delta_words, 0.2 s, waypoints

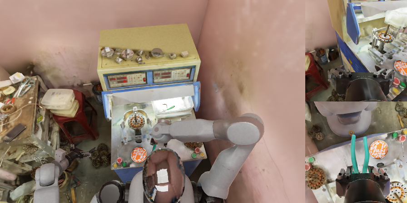R 25 1054 382, -6 99 16, -99 -9 15, 50. L -402 1062 393, 34 60 72, 91 -2 -41, 101. Camera 1226, 0 83 56, 100 1 0

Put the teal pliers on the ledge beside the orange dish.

R left 10 down 51 near 14 ccw 7 close 43
